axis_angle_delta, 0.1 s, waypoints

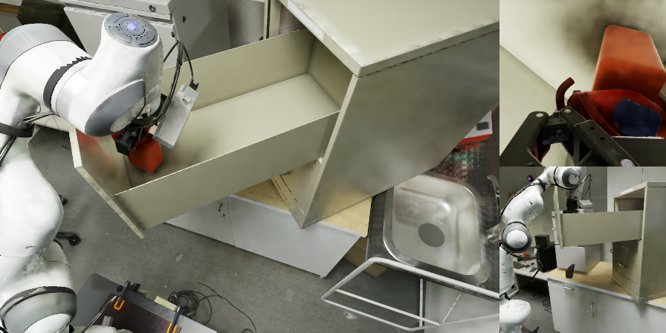R 473 -22 559, 6 38 -92, -99 -10 -10, 72. Camera 168 -448 1099, 51 22 -83, 39 -92 -1

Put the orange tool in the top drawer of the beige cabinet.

position: 0.1 0.0 0.3; rotation: 0.48 -0.79 0.39 2.1; gripper: 9.0
